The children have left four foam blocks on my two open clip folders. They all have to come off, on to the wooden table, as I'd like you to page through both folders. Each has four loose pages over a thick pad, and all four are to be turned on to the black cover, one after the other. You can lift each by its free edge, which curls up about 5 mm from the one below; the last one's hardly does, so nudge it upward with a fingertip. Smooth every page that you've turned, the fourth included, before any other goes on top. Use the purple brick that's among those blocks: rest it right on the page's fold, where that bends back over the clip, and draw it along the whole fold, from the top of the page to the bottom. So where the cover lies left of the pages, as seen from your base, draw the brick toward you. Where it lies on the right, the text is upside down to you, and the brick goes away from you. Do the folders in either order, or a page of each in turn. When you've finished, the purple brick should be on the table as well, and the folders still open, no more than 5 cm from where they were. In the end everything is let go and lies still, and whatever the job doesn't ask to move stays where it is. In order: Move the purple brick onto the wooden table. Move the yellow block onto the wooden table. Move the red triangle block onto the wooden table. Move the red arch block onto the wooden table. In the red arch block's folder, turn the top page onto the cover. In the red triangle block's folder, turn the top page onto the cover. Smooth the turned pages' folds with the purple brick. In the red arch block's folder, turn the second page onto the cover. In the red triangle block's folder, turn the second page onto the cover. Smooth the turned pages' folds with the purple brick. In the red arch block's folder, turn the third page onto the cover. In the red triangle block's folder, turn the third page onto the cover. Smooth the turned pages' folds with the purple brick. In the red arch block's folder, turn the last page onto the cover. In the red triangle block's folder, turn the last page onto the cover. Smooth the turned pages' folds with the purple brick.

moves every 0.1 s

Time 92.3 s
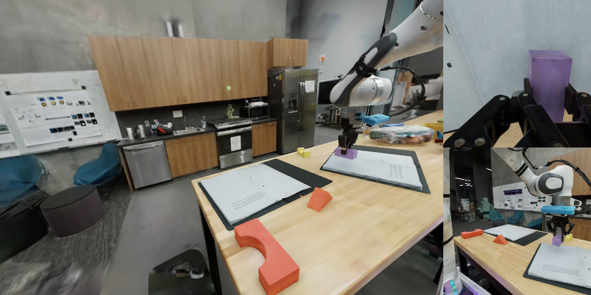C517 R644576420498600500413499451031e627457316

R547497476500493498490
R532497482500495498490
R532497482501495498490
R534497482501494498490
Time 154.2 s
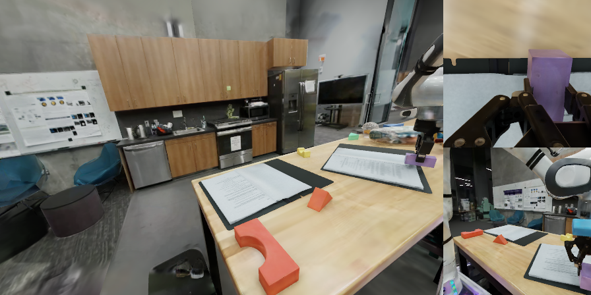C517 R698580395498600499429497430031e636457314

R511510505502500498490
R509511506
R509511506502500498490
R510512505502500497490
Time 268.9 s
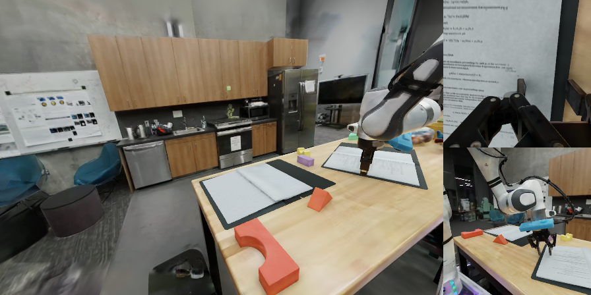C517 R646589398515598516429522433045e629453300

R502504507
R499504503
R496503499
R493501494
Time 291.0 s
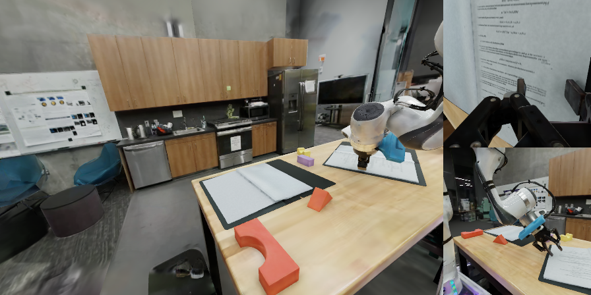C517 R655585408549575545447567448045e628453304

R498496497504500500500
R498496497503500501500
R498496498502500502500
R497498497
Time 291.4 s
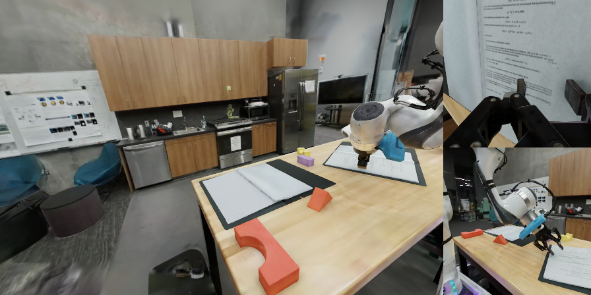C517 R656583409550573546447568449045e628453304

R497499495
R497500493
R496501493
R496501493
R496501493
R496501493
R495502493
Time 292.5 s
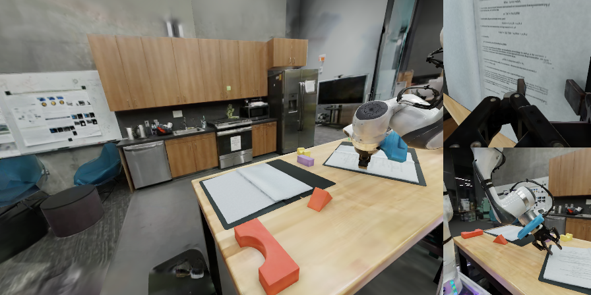C517 R655583408549574546446567450045e628453302

hold
hold
hold
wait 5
R491497503495500505500
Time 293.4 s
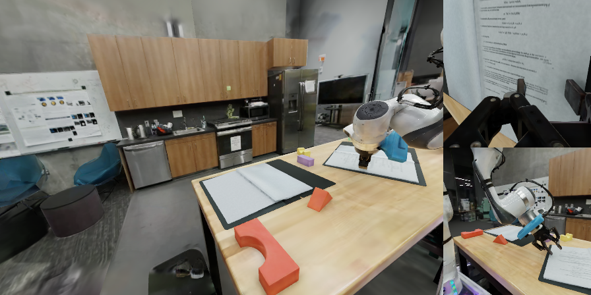C517 R655583408548574546445567450045e628453302

R481494505490500510500
R471496512486499514500
R464497519485498514500
R470499517489497510500
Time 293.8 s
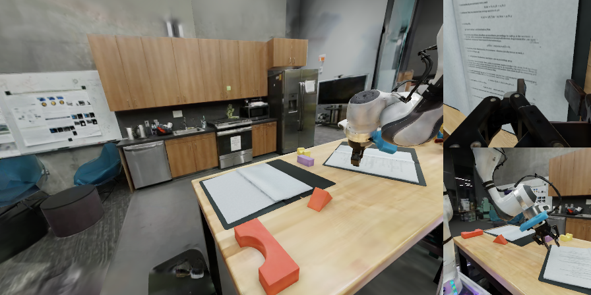C517 R647581410538585536435552444045e627453302

R469507521489496509500
R470514525488497508500
R472517526488497508500
R472519532489497506500
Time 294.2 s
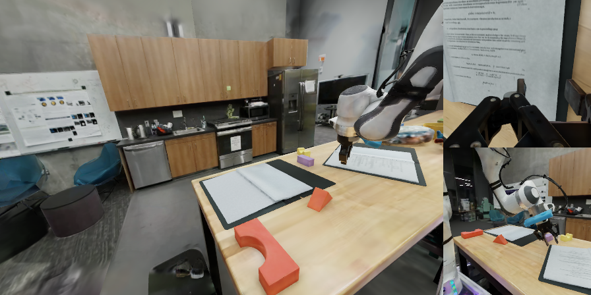C517 R638582417527591531431541440045e626454307

R471520535490498504500
R477517528492498501500
R482516524493498500500
R486514519494498499500
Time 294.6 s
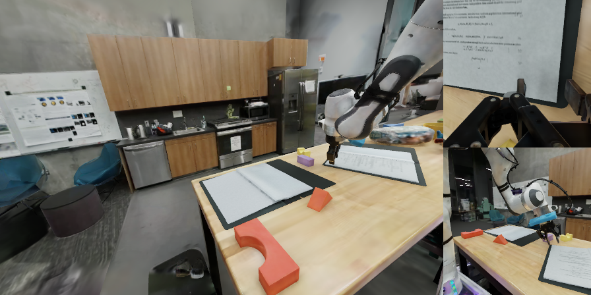C517 R631585425524593528430536438045e624456316

R494512511495499499500
R499511504495499499500
R504510497495499499500
R506508494495499499500
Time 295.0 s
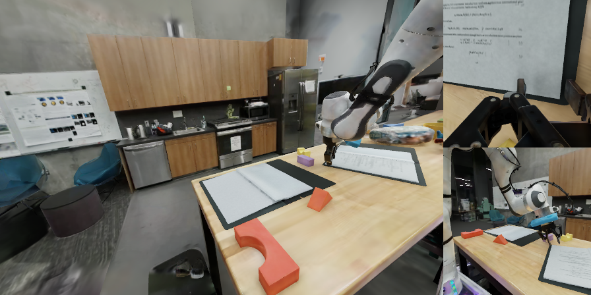C517 R630587427524593527431536438045e624458319

R509507492496499499500
R511507489496499499500
R512508487496499499500
R513507485496498499500
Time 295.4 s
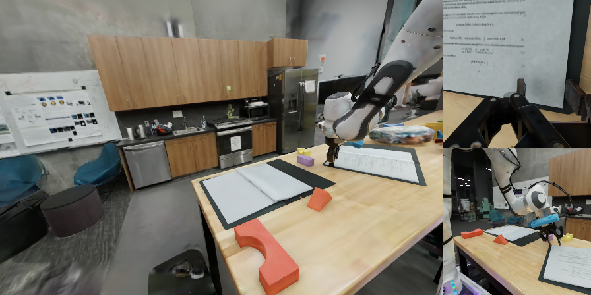C517 R633588426525593526430535438045e624458319

R514506484497498499500
R515504483497497499500
R517503481497497499500
R518503479497497499500
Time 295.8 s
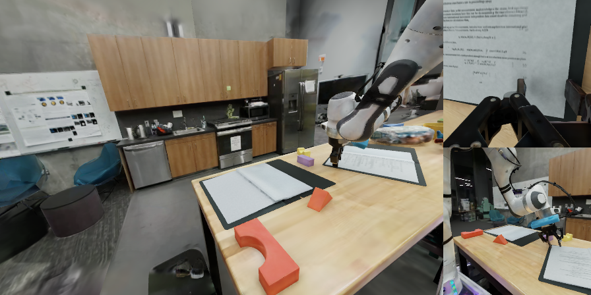C517 R636588423525594525430535438045e625457317

R519504478497497499500
R519504478498498499500
R514504481498498500500
R514505482497498500500
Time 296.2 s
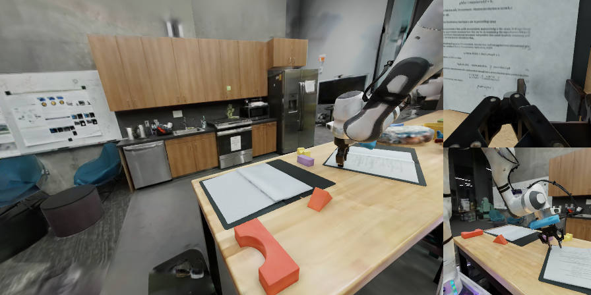C517 R640588420525593526430536438045e626456315

R512505483497497499500
R512505483497497499500
R510505485497497499500
R511505485497498500500
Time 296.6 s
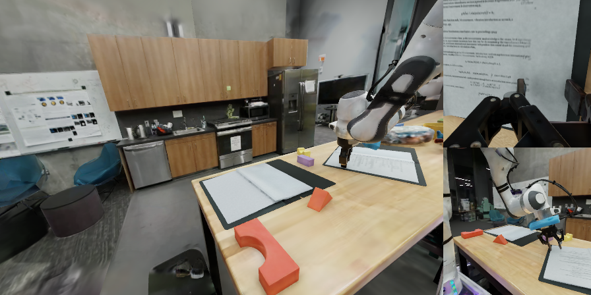C517 R642588418525593526430536438045e627456314

R511505485497498500500
R512505484497498499500
R511505485497498499500
R508505486497497499500
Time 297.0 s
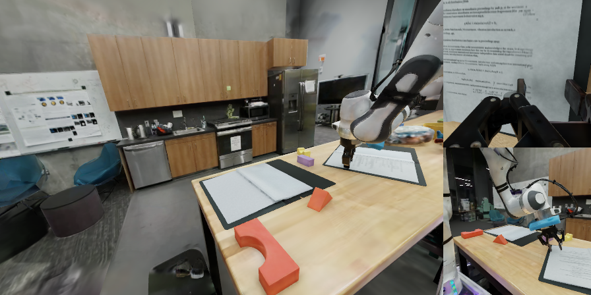C517 R644588417525593526430536438045e627455313

R506505488497497500500
R504505489497497500500
R503505490497498500500
R503505490497498500500
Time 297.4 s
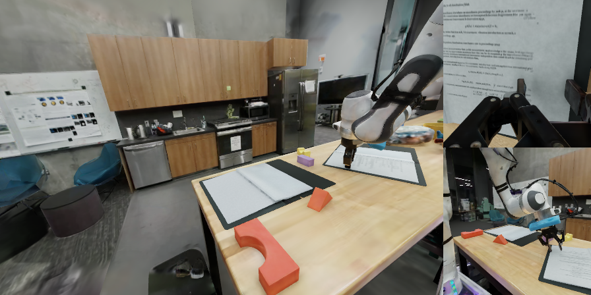C517 R645588416525593526430536438045e627455312

R503505490497498500500
R502505491498498500500
R501505492
R500505493
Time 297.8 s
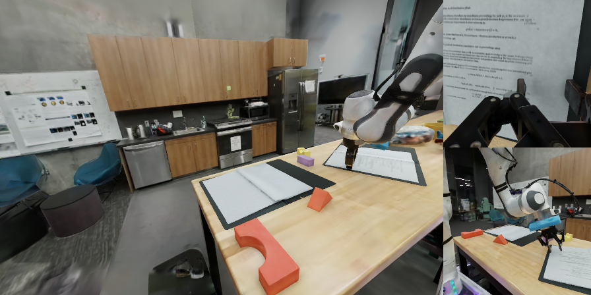C517 R646588415525593525432535436045e627455312

R499505495
R499504496
R499504497
R499504497
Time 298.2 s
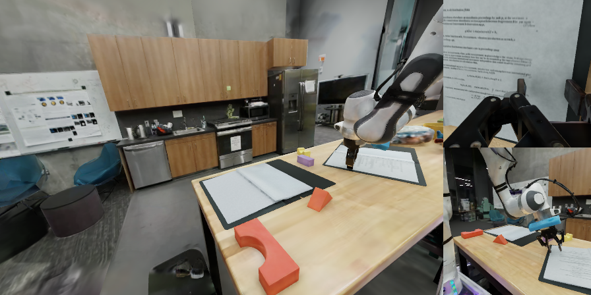C517 R646588415525594525432535436045e628455311

R499504497
R499504497
R499504497
R499504497
R499504497
R499504497
R499504497
R499500497
R499496497
R503493489496501502500
R508490482495501504500
R514490476494500505500
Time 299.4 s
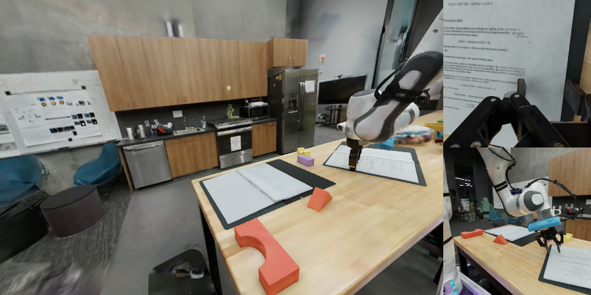C517 R647589410521595521430530435045e628454309

R517489476495500504500
R516488479497500503500
R511488486498500502500
R510489492
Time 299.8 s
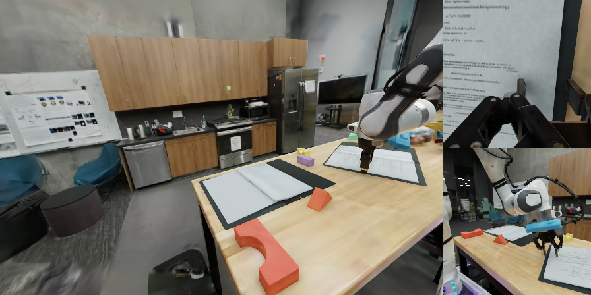C517 R652590402517597516429524434045e629453305

R509490495500500501500
R509491498
R509491500
R509491501501500500500
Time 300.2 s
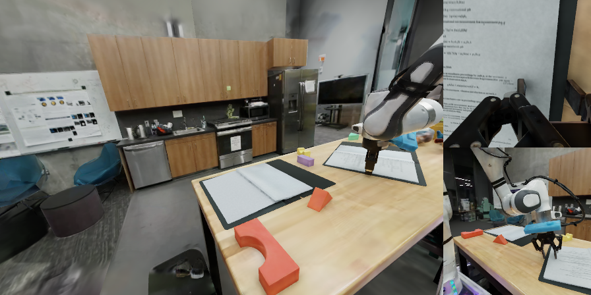C517 R653590399516598515429522433045e630453303

R509493502
R509495504
R508495505
R507496506
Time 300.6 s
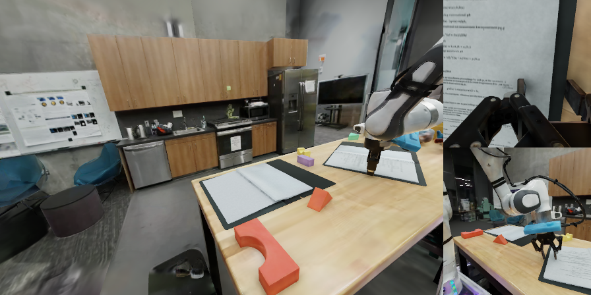C517 R654590398515598515429521433045e630453302

R508497507
R508497507
R508497507
R508498507
R508498507
R508498507
R506498508
R504498507
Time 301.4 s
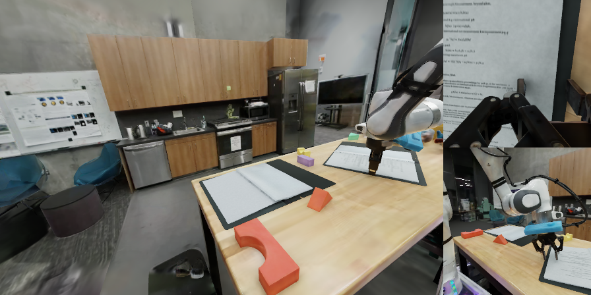C517 R656590399515598516429522434045e630453303

R501499507
R499499507
R498499506
R498499506
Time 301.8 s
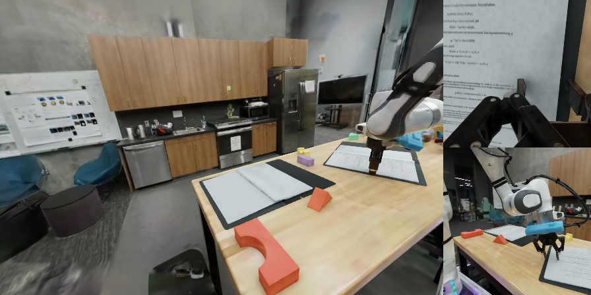C517 R657590399516597516429522434045e630453303

R497499504
R497499503
R497499502
R497499500
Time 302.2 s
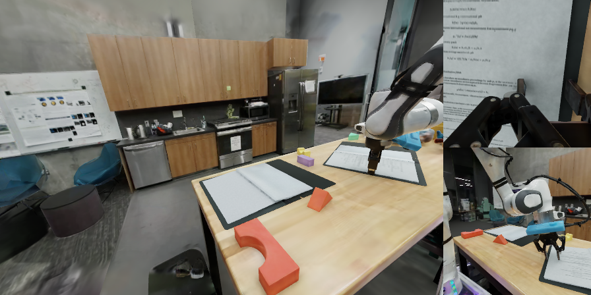C517 R657590400516597516429523433045e630453304

R498499500
R498499499
R498499499
hold
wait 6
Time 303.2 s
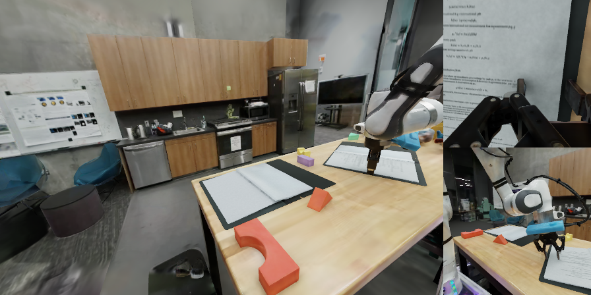C517 R656590401516597516429523433045e630453304

R501499499
R502499500
R502499501
R503499502
R504499502
R504499503
R504499503
R503500503
R503500503
R503500502
R503500502
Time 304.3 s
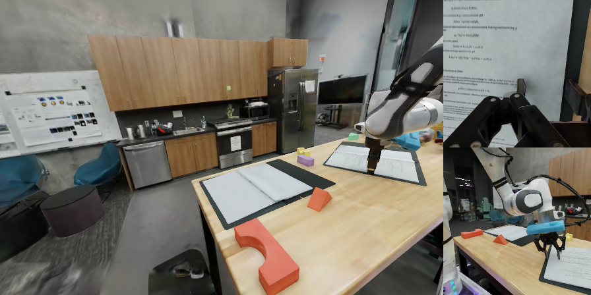C517 R657589401516597516429523434045e630453304

R502500502
R501501502
hold
hold
hold
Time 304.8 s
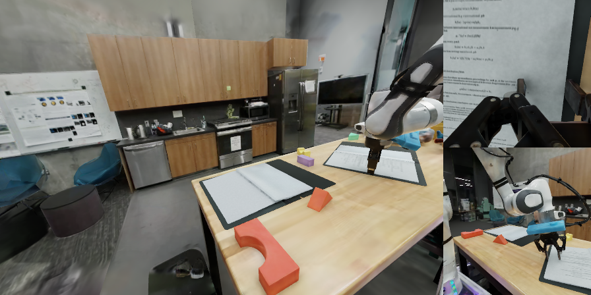C517 R657590401516597516429523434045e630453304

hold
hold
hold
hold
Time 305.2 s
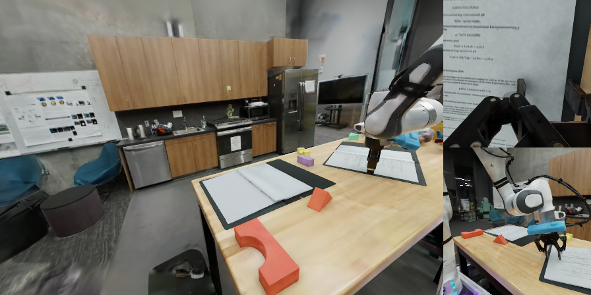C517 R657590402516597516429523433045e630454305

hold
hold
R501500499
hold
hold
R501501499
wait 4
R501500501
R502500502
R503497502
R504495503
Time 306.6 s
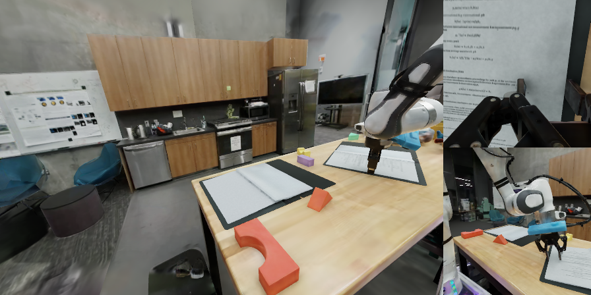C517 R658590402516597516429523433045e630454305

R504490504
R503485504
R503477505
R503470505
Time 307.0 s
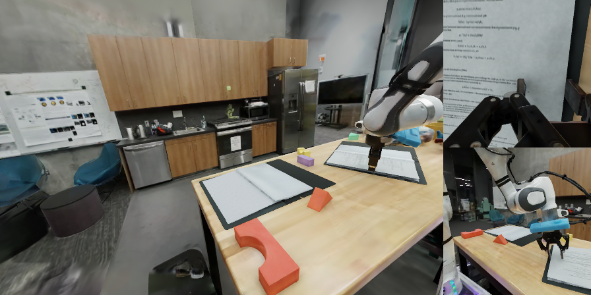C517 R659587403516597515429522433045e630453304

R503463507
R503459509
R501458515
R498460519
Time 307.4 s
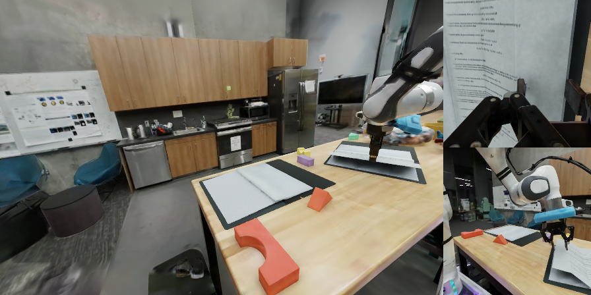C517 R661576407517597516429523433045e630453300

R495465525
R493469529
R493477529
R494485527
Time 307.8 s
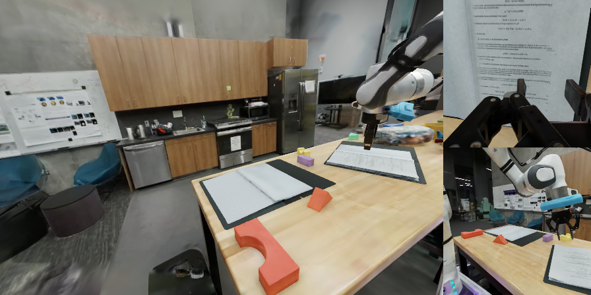C517 R660566415516597517429523434045e630453300

R495492523
R496497519
R497499516
R497499514
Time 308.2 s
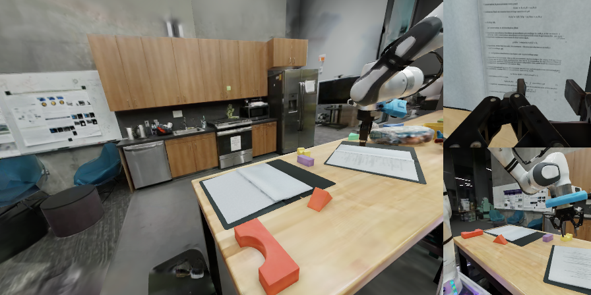C517 R660564420516597517429523434045e629453304

R497499512
R496499512
R496499511
R496499510
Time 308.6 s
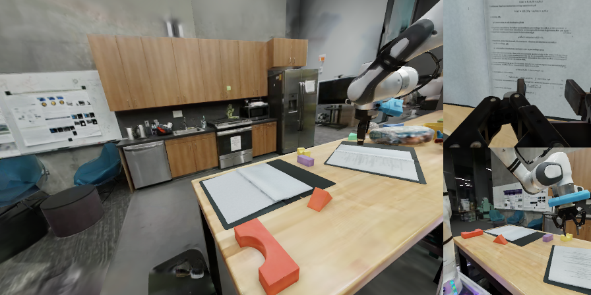C517 R660564423516597517429523433045e629454306

R496500507
R496500504
R496501502
R496501501
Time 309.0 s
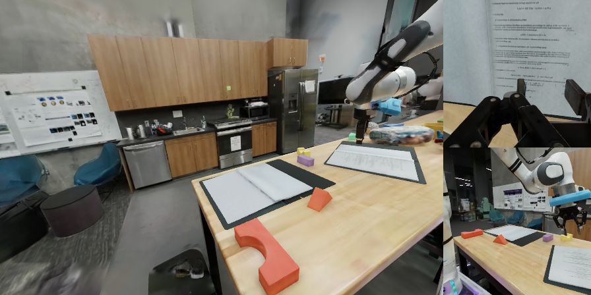C517 R660564424516597517429523433045e629454307

R496501501
R496501501
R497500501
hold
hold
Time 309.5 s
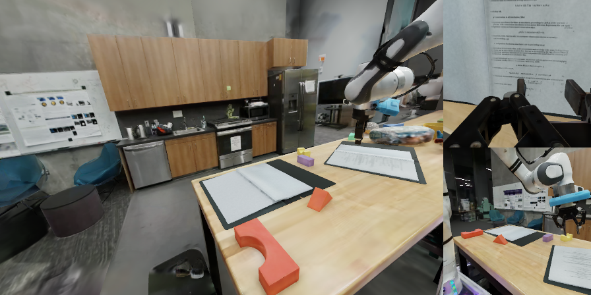C517 R659564425516597516429523433045e629454307

hold
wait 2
R500510488499500501500
R498521477498500502500
R496525473498500502500
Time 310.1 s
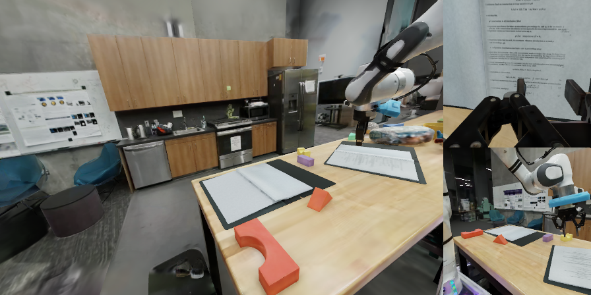C517 R659566422515598514429521433045e629454307

R494529467498499503500
R493530465499499503500
R494526468500499503500
R494526468501498503500
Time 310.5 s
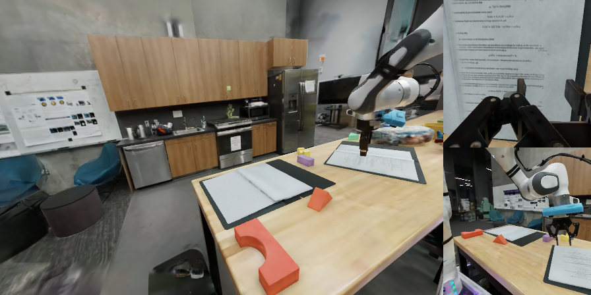C517 R658576413513599508428515433045e629454307

R494523471502498503500
R495521473502498503500
R496513479503498503500
R497512486503498502500
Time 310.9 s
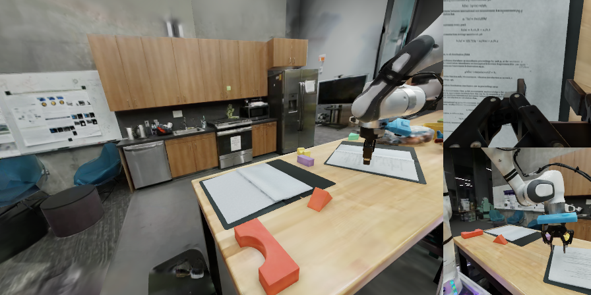C517 R657583407511599507428513432045e629454307

R498511491504498501500
R498512494504498501500
R499513495504499501500
R500513496503499501500
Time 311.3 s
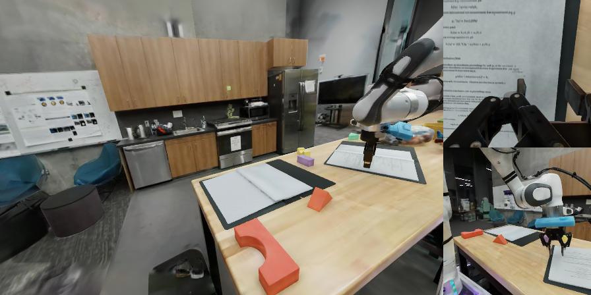C517 R656586406510599507427512432045e629454308

R501510497503499500500
R501509499503498500500
R501508499503498500500
R502507499503498500500
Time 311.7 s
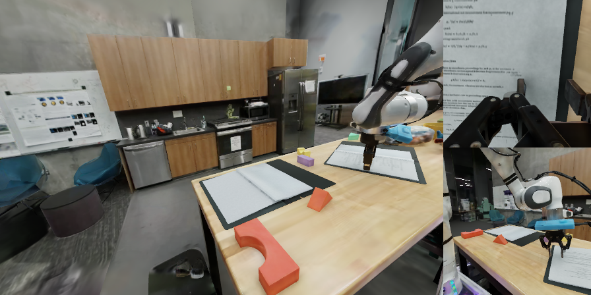C517 R656588405510599507428512432045e629455309

R502507499503499500500
R502506500503499500500
R502505500503499500500
R502503500503499500500
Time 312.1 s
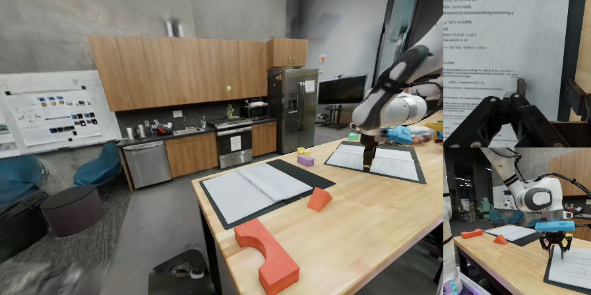C517 R656590406510599507427512432045e629455311

R502502500503499500500
R502501500503498500500
R502501500503498500500
R502501500503498500500
